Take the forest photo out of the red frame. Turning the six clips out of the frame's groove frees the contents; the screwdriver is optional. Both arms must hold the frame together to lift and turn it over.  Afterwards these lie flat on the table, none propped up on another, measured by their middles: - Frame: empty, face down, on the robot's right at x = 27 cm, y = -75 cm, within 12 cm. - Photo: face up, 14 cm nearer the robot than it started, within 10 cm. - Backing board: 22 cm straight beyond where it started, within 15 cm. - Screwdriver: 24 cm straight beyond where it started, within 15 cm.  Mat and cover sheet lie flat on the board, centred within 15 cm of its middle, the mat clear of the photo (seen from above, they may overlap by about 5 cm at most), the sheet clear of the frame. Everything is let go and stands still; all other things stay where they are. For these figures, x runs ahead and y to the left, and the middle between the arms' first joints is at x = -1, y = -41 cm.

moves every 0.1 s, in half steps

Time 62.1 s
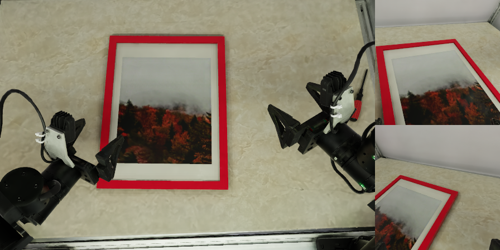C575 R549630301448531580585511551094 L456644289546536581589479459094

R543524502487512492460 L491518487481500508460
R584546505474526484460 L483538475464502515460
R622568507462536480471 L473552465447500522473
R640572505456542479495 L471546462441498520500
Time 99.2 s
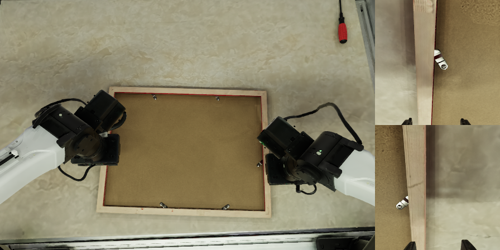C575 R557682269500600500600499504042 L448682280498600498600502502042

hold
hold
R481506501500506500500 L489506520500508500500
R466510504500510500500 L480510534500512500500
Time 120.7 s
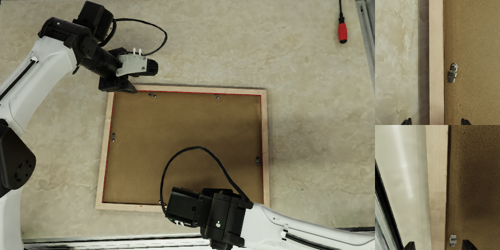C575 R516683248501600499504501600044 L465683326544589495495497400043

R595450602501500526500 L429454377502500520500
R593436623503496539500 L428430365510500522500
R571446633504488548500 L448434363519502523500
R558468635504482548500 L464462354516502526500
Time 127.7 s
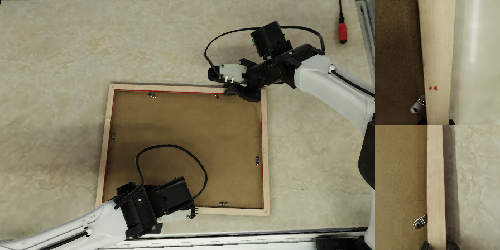C575 R524688326441581502503500600018 L478690248500600501495501400017

R456498511507498503500 L495532489493500505500
R452496509506498505500 L494532487493500505500
R457498508505500504500 L495532486493500505500
R460498509503500505500 L495532486492500503500
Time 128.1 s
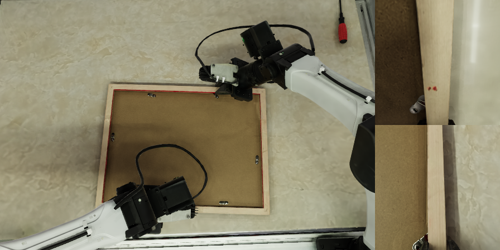C575 R519688327441581503503498600018 L478690248500600501495501400017

R455502495498498504500 L495532486492500503500
R447506481493494505500 L495532486492500503500
R448506478495496503500 L494532485492500503500
R452506477494496502500 L494532485491500504500
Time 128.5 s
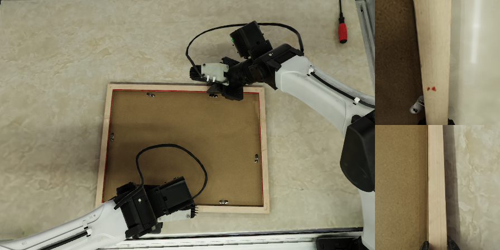C575 R513688327440580503501497600018 L478690249500600502495502400017

R471506479493498500500 L494532485491500504500
R485506481492498499500 L494532485491500504500
R513528474486502488500 L489516481492500506500
R535548466481504477500 L482502478490500507500
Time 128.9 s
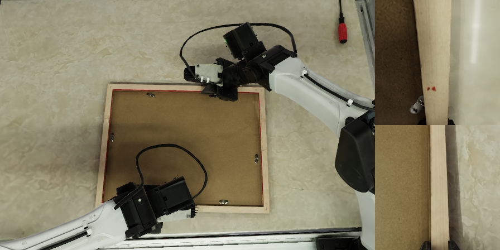C575 R510688327440580503501497600018 L478690249500600502495502400017

R553568458477506467500 L482502478490500507500
R567586453474508459500 L485502481490500507500
R566584451475508461500 L499502481491500504500
R566584451475506461500 L512500482491500501500
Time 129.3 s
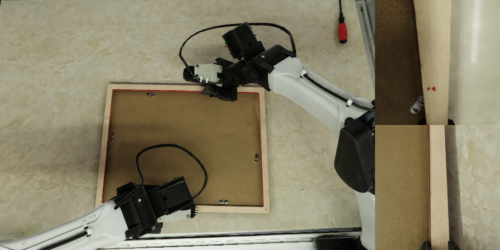C575 R510688327441580504502497600018 L478690248500600502495502400017

R566582451474506462500 L527500483492500499500
R564582453475506464500 L542500483492500496500
R564582453475506464500 L555498484493502493500
R564582453475506464500 L563498483494502487500
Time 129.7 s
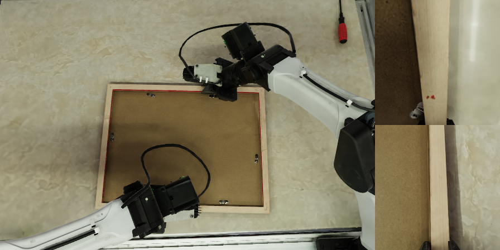C575 R510688327441581504502497600018 L480690248498600500495500400017

R566582451475506464500 L566498483494502487500
R564582453475506464500 L566498483495500486500
R564582453475506464500 L575498492499500484500
R564582453475506464500 L580498496502502482500
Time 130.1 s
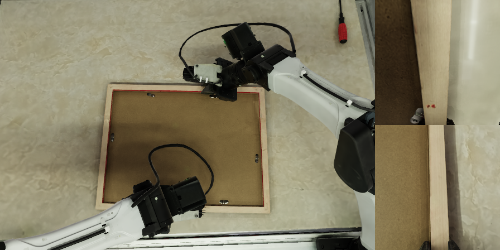C575 R510688327441581504502497600018 L481690248494600500496500400017

R564582453475506464500 L582496502504502478500
R564582453476506466500 L579496506506502477500
R564582453476506466500 L571496504504500478500
R564582453476506466500 L567496505502498482500
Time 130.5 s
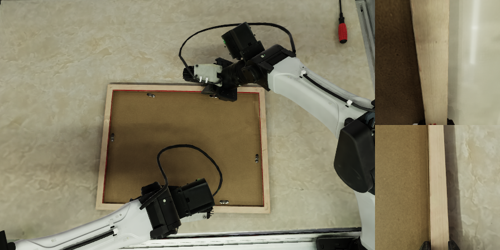C575 R510688327442581504502497600018 L486690248497600501495501400016

R563580454476506466500 L566496503503498483500
R561580455476506466500 L564496504503500483500
R563580454476504466500 L556498503504500485500
R564582453476504466500 L547498504502500486500
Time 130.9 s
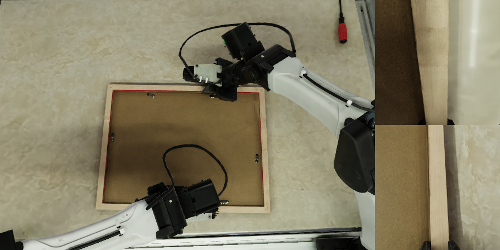C575 R510688327442581504503497600018 L489690248499600501495501400016

R564582453476504466500 L542498505502498486500
R564582453476506466500 L539498504502498486500
R564582453476506466500 L539498504502500486500
R564582453476506466500 L539498504502500486500
R563580454476504466500 L539498504502500486500
R561578455476504466500 L539498504502500486500
R563580454476504466500 L539498504502500486500
R564582453476506466500 L539496504502500486500
R564582453476506466500 L528498502501498473500
R564582453476506466500 L520498501499496460500
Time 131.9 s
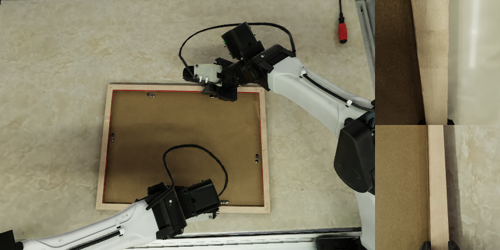C575 R510688327442581504503497600018 L490690248502600502495502400016

R563580454476504466500 L509498499497494446500
R561578455476504466500 L501498494492496442500
R536534478487502485513 L507502495492498457500
R512490499495500503513 L507508495493500476500
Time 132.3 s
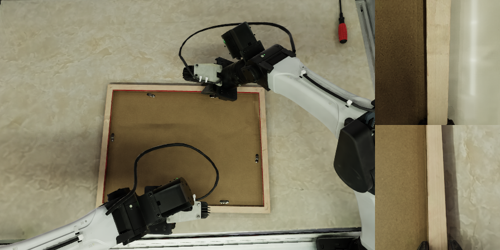C575 R510688328442581505503496600026 L490690248527596502499502400016

R531466495495500503523 L507508495494502492500
R550444487491500501515 L503508493496504498500
R569414481501496516515 L503508493496504498490
R583384479516492533507 L501508494496504498490
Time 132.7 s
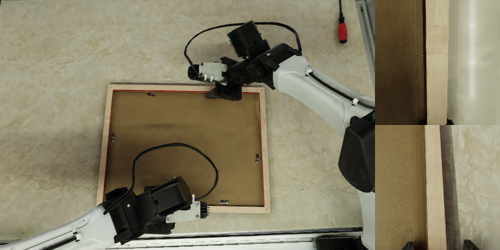C575 R516688326442581503504499600048 L490690248528596501498501400015

R597364478537486550500 L501508494496502498491
R592342499560482568500 L501508494496500498492
R586340504580476576500 L499490496492500499492
R582346502593472577500 L500472497487500499490
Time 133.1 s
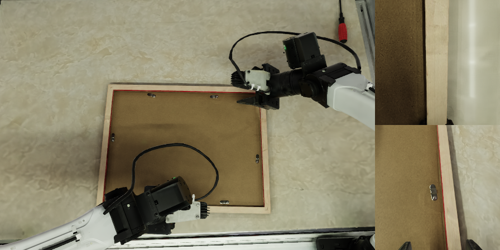C575 R535679321427567513505486599050 L490690248528596500498501400015

R583360493601470568500 L503444500477500499490
R587368488608470561500 L508416504470500499490
R588376480616470551500 L513392505462498497490
R591382470620472543500 L512384504457498498490
